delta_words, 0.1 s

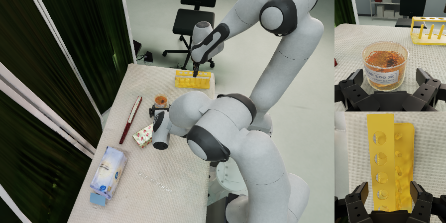R 180 904 856, 1 100 -1, -8 -1 -100, 64. L -28 955 624, 0 38 92, 100 -1 0, 85. Camera 1002, 0 85 52, 100 0 0

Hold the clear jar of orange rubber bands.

R left 6 down 21 away 10 ccw 1 open 1 L left 8 down 16 away 20 tipnear 1 tipleft 1
